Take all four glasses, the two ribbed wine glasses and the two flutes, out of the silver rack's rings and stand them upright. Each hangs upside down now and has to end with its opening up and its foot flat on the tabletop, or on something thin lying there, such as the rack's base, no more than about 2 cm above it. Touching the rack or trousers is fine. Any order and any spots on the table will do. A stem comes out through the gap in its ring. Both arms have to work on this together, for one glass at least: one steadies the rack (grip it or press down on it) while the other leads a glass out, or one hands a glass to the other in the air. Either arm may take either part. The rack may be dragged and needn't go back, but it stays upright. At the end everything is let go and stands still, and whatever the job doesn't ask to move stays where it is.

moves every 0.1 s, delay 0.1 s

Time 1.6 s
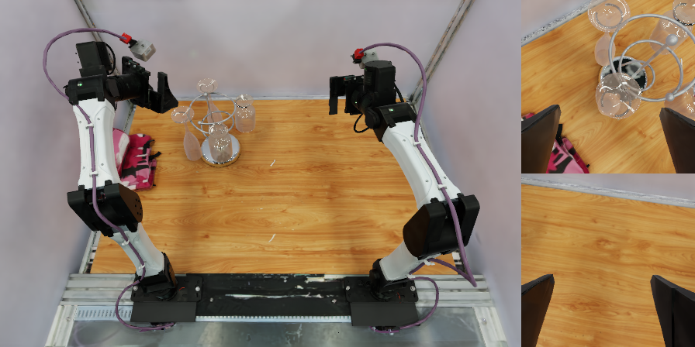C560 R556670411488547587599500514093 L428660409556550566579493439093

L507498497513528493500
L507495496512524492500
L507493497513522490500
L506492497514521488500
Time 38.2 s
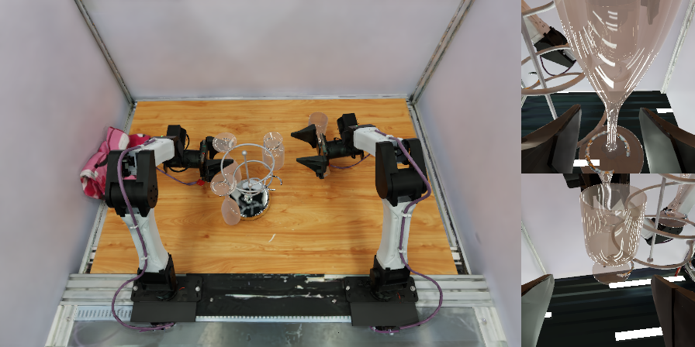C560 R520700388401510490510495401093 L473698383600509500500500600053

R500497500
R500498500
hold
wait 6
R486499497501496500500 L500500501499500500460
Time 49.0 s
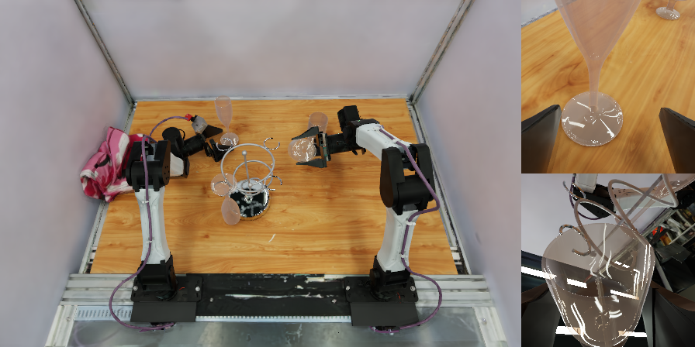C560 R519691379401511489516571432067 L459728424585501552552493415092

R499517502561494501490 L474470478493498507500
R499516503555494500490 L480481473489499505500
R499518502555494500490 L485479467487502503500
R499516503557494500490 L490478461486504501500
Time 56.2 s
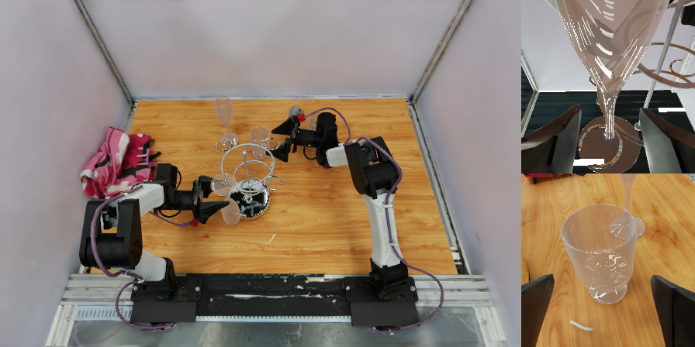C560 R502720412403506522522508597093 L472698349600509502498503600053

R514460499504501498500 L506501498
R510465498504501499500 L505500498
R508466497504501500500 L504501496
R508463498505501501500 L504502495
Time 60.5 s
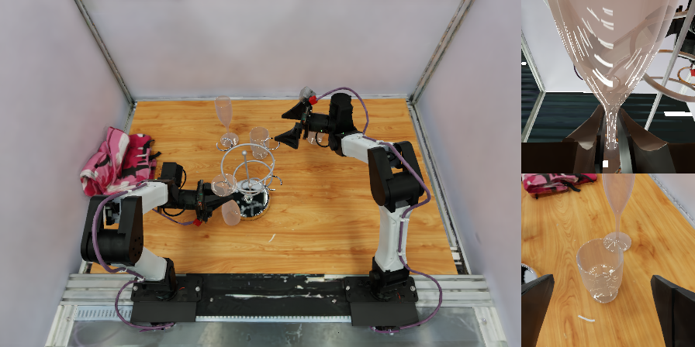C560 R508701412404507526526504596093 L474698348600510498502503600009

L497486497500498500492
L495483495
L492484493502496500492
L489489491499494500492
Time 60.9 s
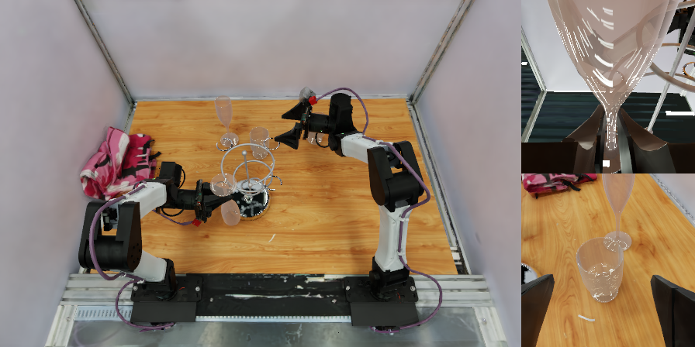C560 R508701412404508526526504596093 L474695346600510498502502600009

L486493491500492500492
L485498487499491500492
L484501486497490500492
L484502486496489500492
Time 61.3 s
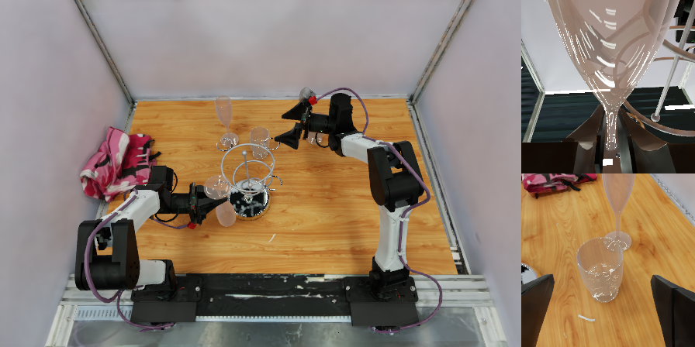C560 R508701412404508526526504596093 L470693343599510507493499600009

L486502487496490499492
L491502491496493499492
L492503494496494499492
L492503495495493499492
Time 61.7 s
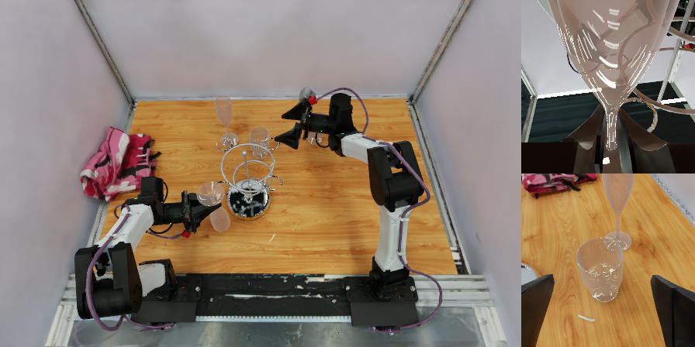C560 R508701412404508526526504596093 L466692340598510514486499599009

L491503494496492499492
L492502492497492499492
L492501494497493499492
L492503495496493499492
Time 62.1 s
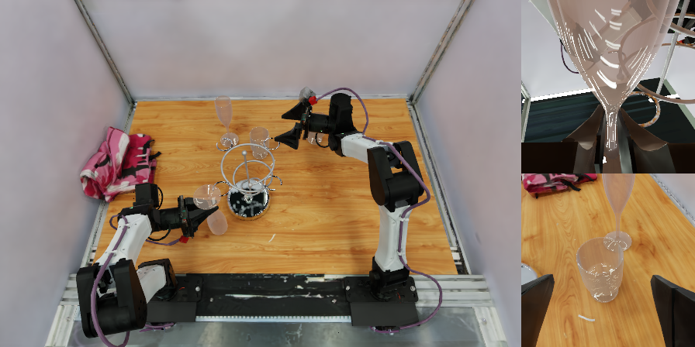C560 R508701412404507526526504596093 L464692337597509522478498598009

L494503498495495499492
L496504497496497499492
L498503497497498499492
L498503499
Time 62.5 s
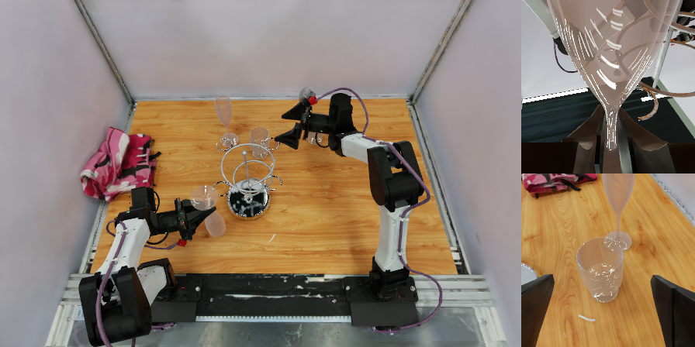C560 R508701412404507526526504596093 L463692337596510525475501597009

L498503500
L499503500
L499503500
hold
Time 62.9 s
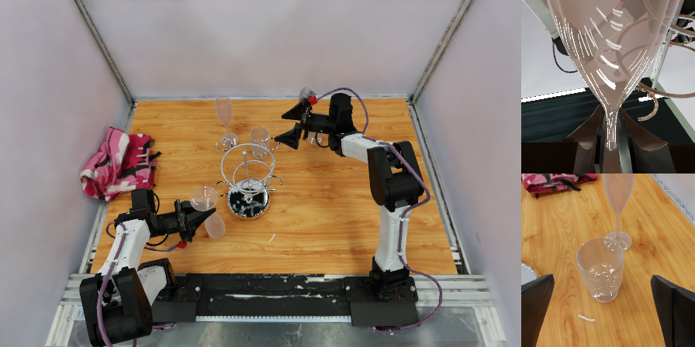C560 R508701412404507526526504596093 L463693336596510525474503597009

L499499502
L499500502
hold
hold
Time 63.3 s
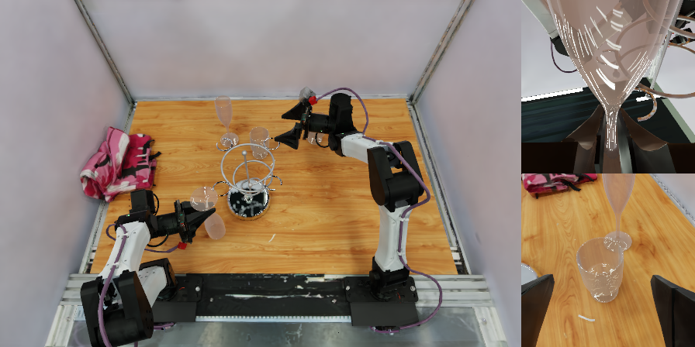C560 R508701412404507526526504596093 L463693337596510526474503596009

hold
hold
hold
L490493510506495503492
L481487520511489507492
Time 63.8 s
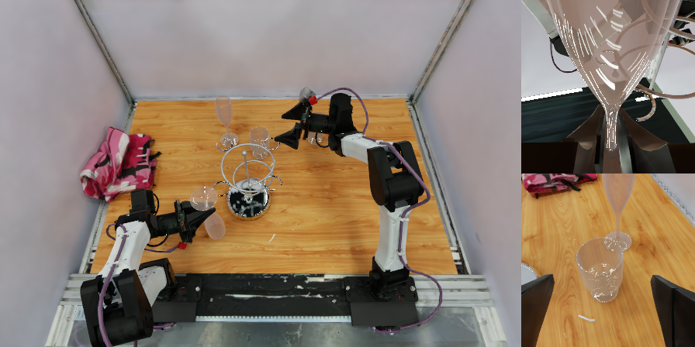C560 R508701412404507526526504596093 L462693337596510527473503596009

L472481529515486510492
L471477531518487513492
L478482523514491511492
L489490511530499518492
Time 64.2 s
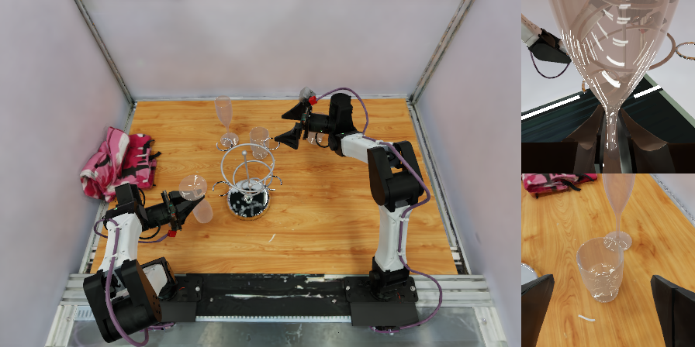C560 R508701412404508526526504596093 L453688347589512543458487590009

L498496502547505526492
L501497500563509533492
L501498500572511538492
L501498500578512540492
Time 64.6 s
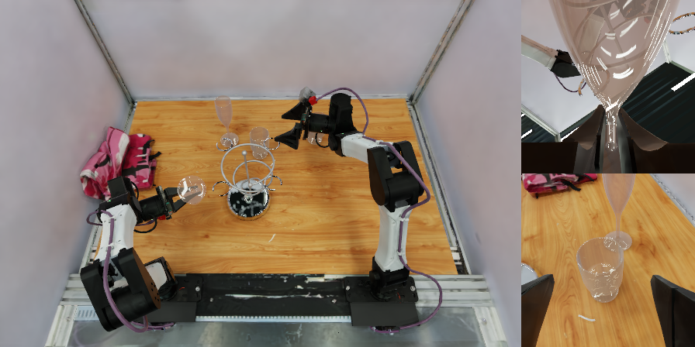C560 R508701412404508526526504596093 L452687347589514544470442576009

L500498500580513541492
L500500500581513542492
L500501500581513542492
L501502500580513541492
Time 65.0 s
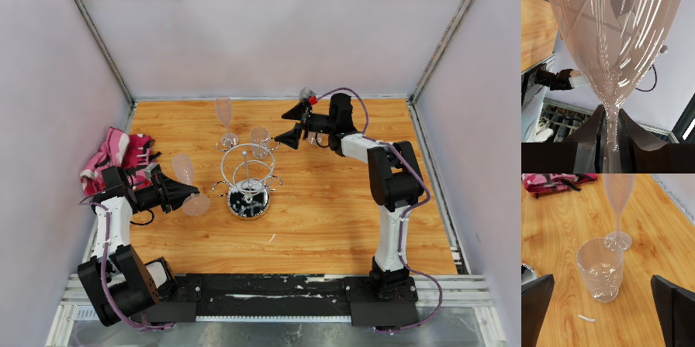C560 R508701412404508526526504596093 L451686348588514545506402519009

L502500500581514542492
L499502515563511536492
L496507531545508531492
L492512544529504526492
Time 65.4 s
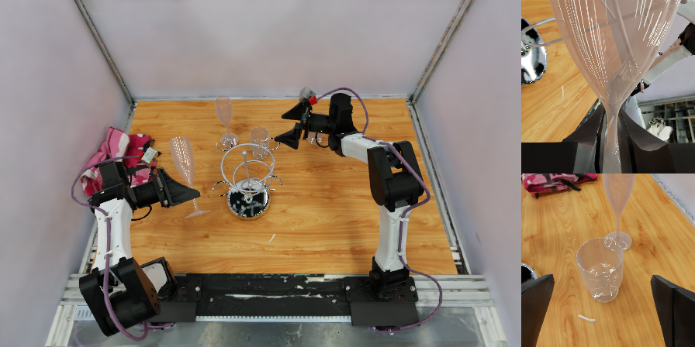C560 R508701412404508526526504596093 L452688348588516544535416460009

L492510539519501519492
L490508542516498517492
L491507545516497517492
L490507552516496518492
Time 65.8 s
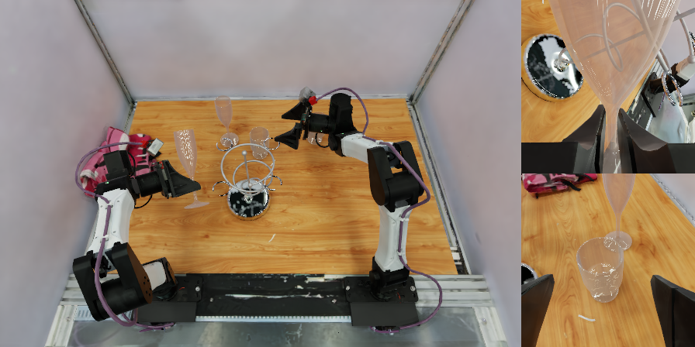C560 R508701412404508526526504596093 L450693358586524545546426451009

L492504543513496514492
L491503544514494514492
L491502547514493513492
L490504554515492514492
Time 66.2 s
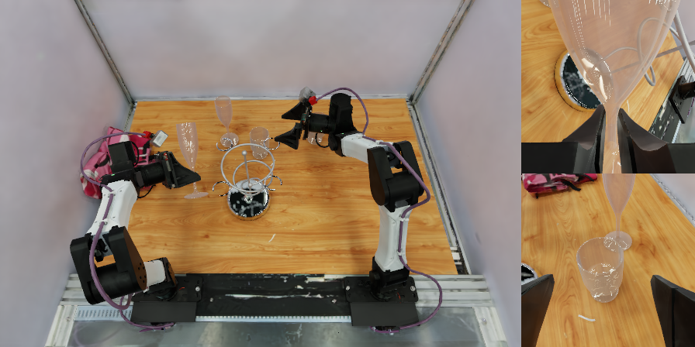C560 R508701412404508526526504596093 L448698368582530549555435448009

L492501546513493511492
L490499548515491511492
L490496551517490511492
L490499557518489512492
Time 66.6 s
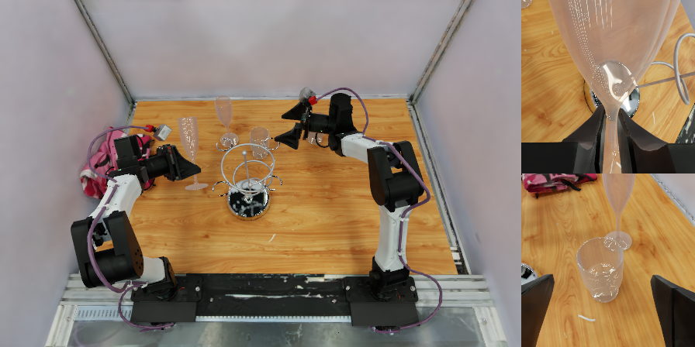C560 R508701412404508526526504596093 L446703378576534556564442449009

L492497547515491509492
L491496549517490509492
L490493553519489509492
L490496559521487510492
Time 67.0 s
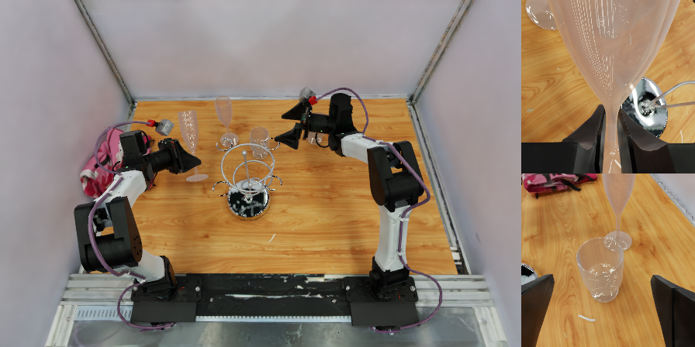C560 R508701412404508526526504596093 L444708389569535563571450450009

L492494549518489508492
L490491550520488508492
L489488553522488508492
L489491558523487508492
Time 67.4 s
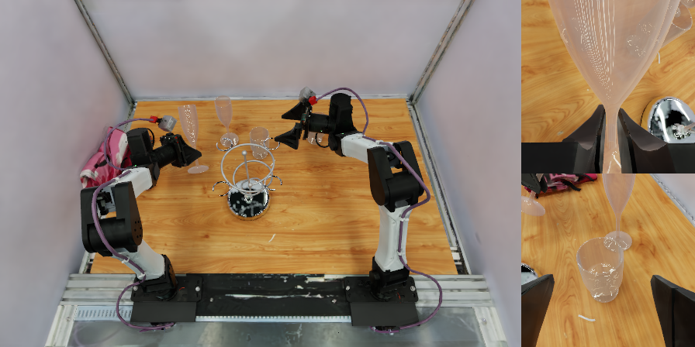C560 R508701412404508526526504596093 L442712400561533572578460452009

L490494561524486508492
L489489564527485508492
L488479562529486508492
L488475563531486508492
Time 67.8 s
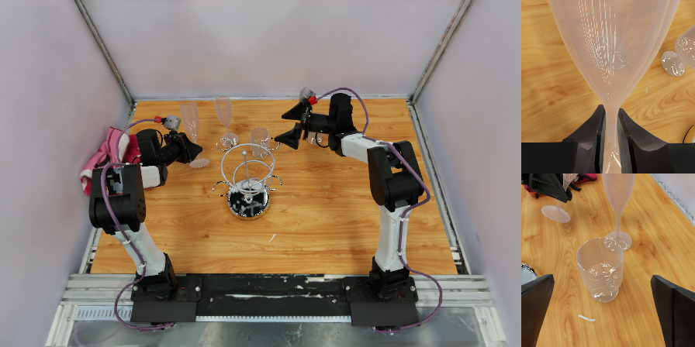C560 R508701412404508526526504596093 L440722411552530580584469456009

L487473564532485508492
L489472558530486507492
L489475557530486507492
L489475555531486508492
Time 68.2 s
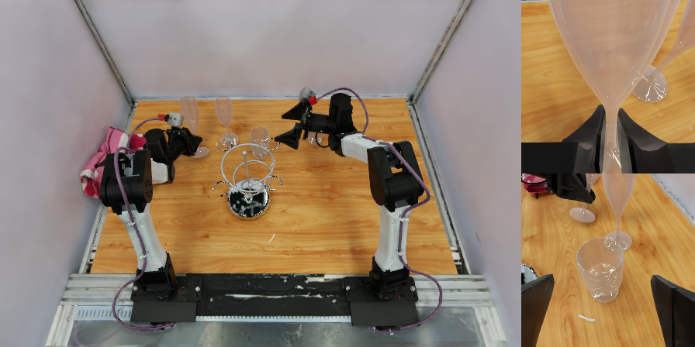C560 R508701412404508526526504596093 L438726424543520588590480461009

L489473552530486508492
L491481541526488507492
L492488529520489506492
L493493522516491504492
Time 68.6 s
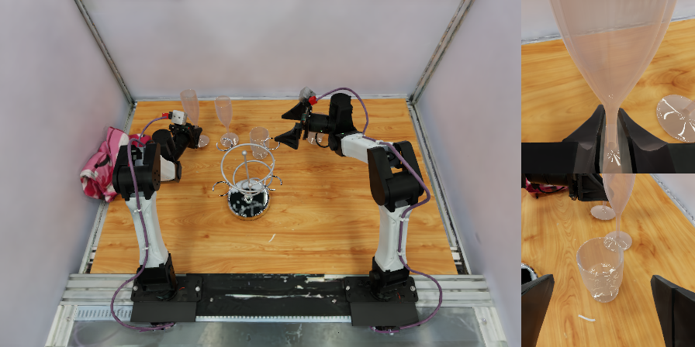C560 R508701412404508526526504596093 L436727436536504593593493464009

L494497518513492504492
L495498514509493503492
L496501511506494502492
L497504508504494501492
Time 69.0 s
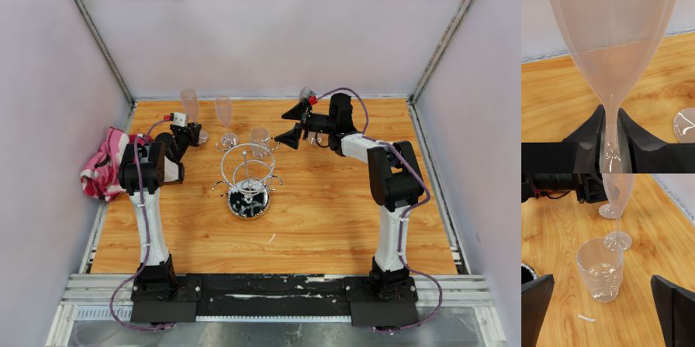C560 R508701412404508526526504596093 L435727439534497594594498466009

L497507507503495501492
L497509506502495501492
L497512506500495501492
L497514505499495501492
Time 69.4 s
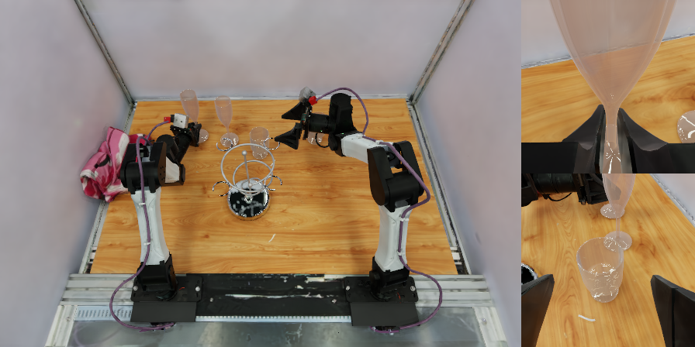C560 R508701412404508526526504596093 L435727439534493594594499466009

L497514505498495501492
L497514505498495501492
L498514505497495501492
L498514505497495500492
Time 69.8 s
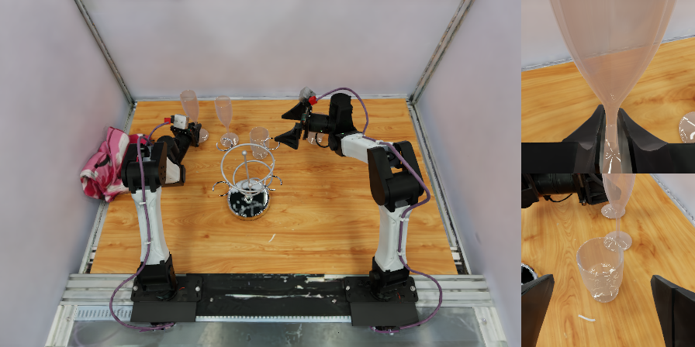C560 R508701412404508526526504596093 L435727440534491594594500466009

L498514504496495500492
L498513504496495500492
L497513503496496500492
L498513502496496500492
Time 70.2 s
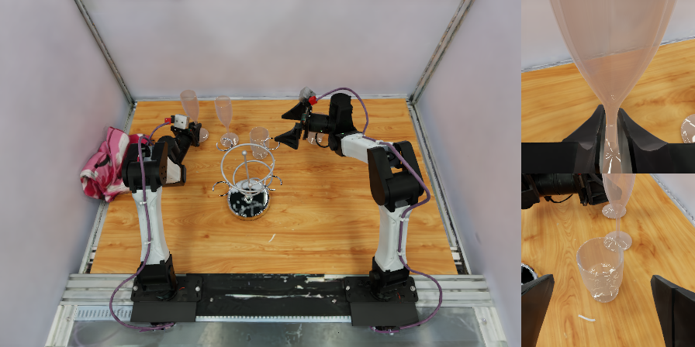C560 R508701412404508526526504596093 L435727440532491594595501468009

L498513502496497500492
L498513501496498500492
L498513499496499500492
L498512498496499500492
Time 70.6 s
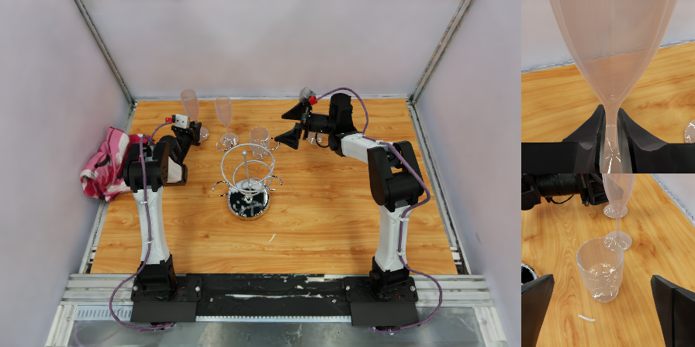C560 R508701412404508526526504596093 L435727441530490595595501470009

L499511498496500500492
L499510498496500500492
L499510498496500500492
L499510498496500500540
L498510498496500500540
L499509498497500500540
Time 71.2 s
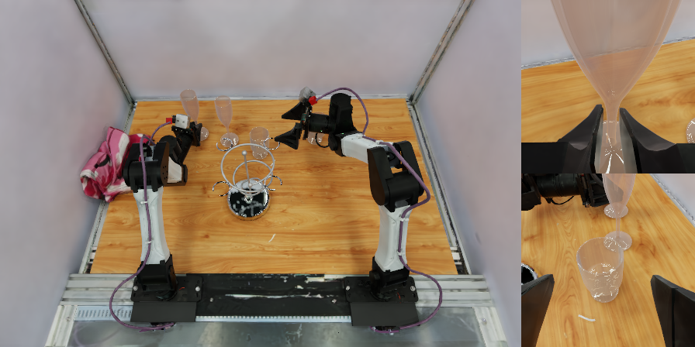C560 R508701412404508526526504596093 L435735440529499596596498471046

L500484500505501501540
L501473501509501501540
L501473502509501500531
L501471503509501500508
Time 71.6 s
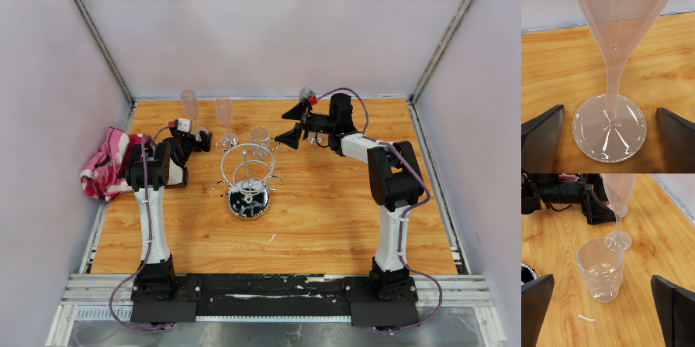C560 R508701412404508526526504596093 L435738439529503596596497471089

L501471503509501500500
L501474503509501500500
L501477503507500500500
L501483502505500500500
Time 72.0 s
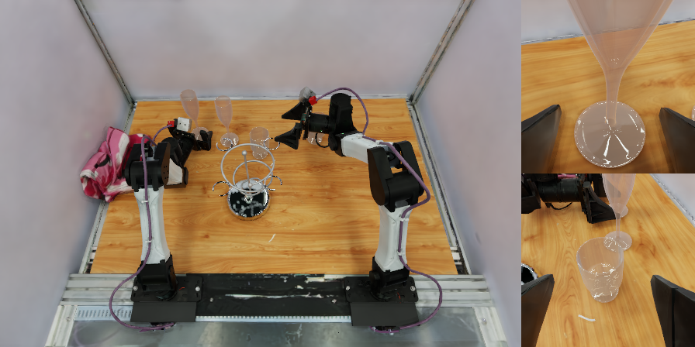C560 R508701412404508526526504596093 L435734440529497596596499471092

L501491501
hold
L496498489497499500500
L493495478494499500500
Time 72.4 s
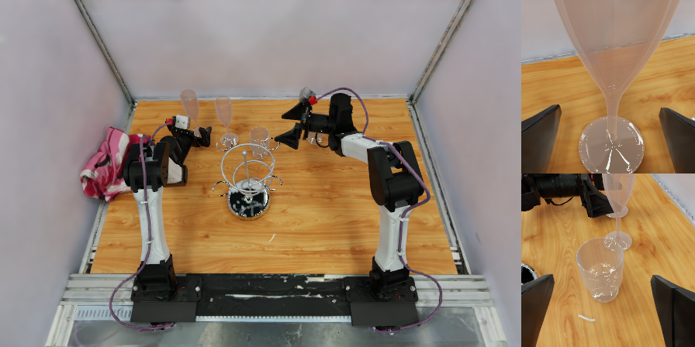C560 R508701412404508526526504596093 L435730440529494596596500471092

L489487467491498501500
L487479465489497502500
L487486475490497502500
L486490475486497503500
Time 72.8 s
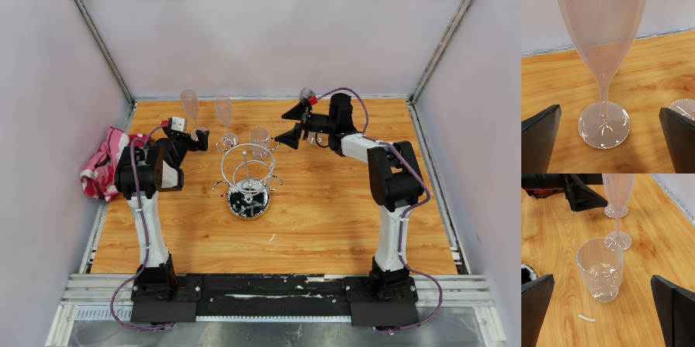C560 R508701412404508526526504596093 L433720430528498596596500472092

L486498471480498504500
L487491467479498503500
L487472470484498503500
L492483481488499502500
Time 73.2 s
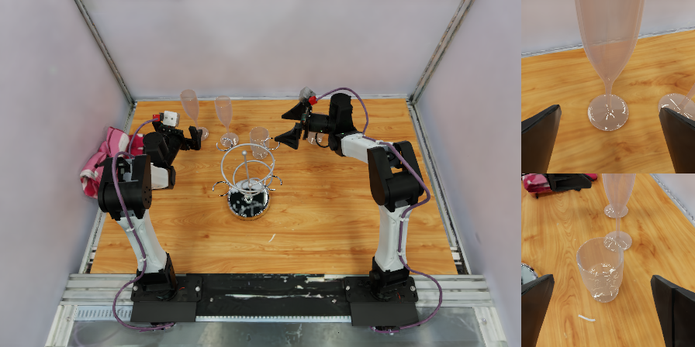C560 R508701412404508526526504596093 L430707422525506597597500475092

L496509488487499501500
L498535494485500500500
L497543497485500499500
L497536499488500500500
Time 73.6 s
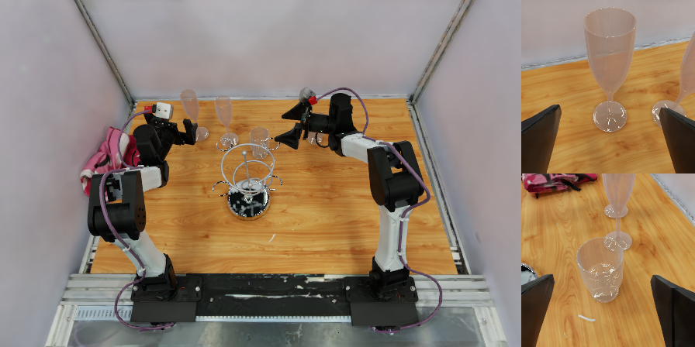C560 R508701412404508526526504596093 L429701419525508597597501475092

L497532499490500500500
L498528500492500500500
L499517500495500500500
L500506500
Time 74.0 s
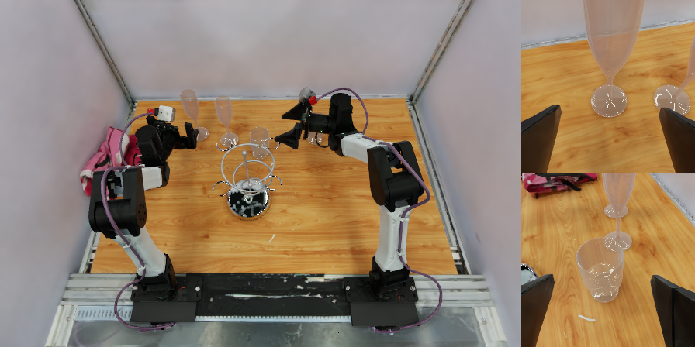C560 R508701412404508526526504596093 L429709419524517595597498476092

L500497500
L500495501
L500495501
L500495501
L500495501
L500495501
L500496501
L500496501
L500496501
L500496501
L500496501
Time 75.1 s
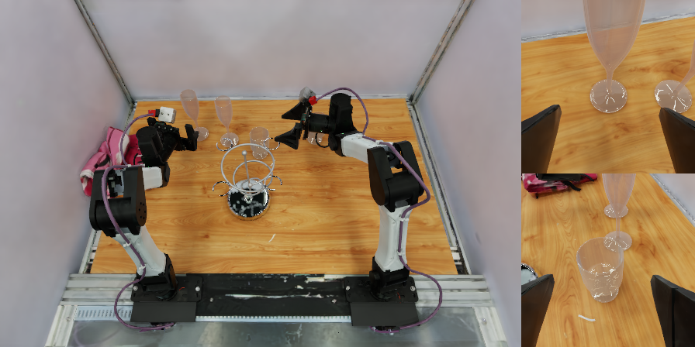C560 R508701412404508526526504596093 L429710419525517595597498475092

L500497500
L500498500
L500498500
hold
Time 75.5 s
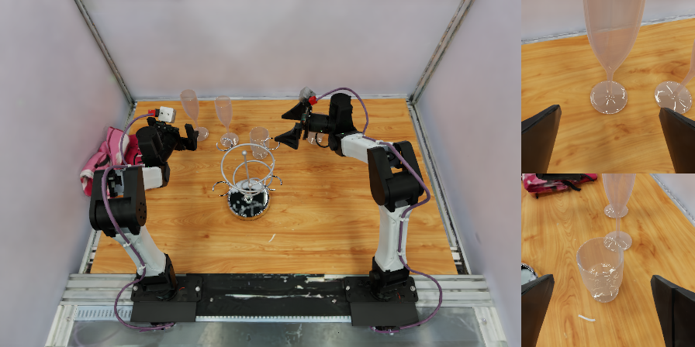C560 R508701412404508526526504596093 L429709419525517595597498475092

hold
hold
hold
hold
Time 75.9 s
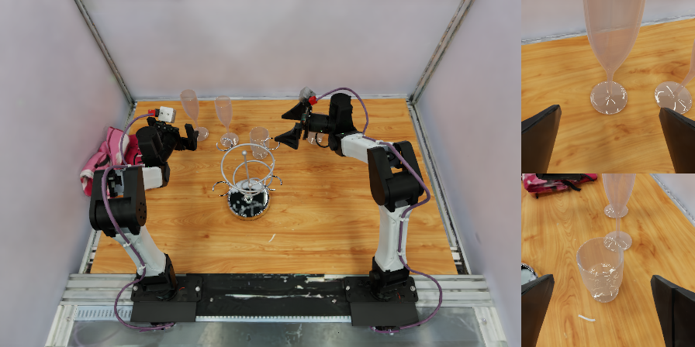C560 R508701412404508526526504596093 L429709419525517595597498475092

hold
hold
hold
hold
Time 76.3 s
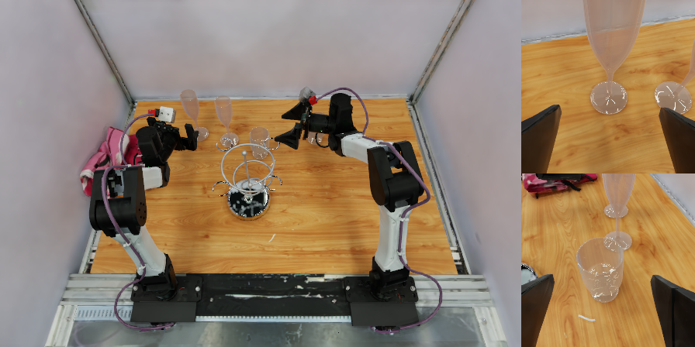C560 R508701412404508526526504596093 L429709419525517595597498475092

hold
hold
hold
hold
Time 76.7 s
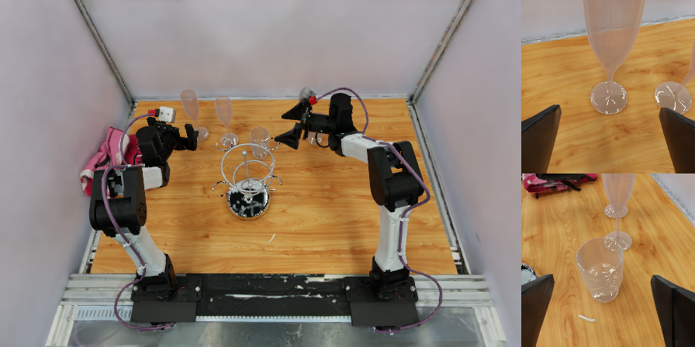C560 R508701412404508526526504596093 L429709419525517595597498475092

done
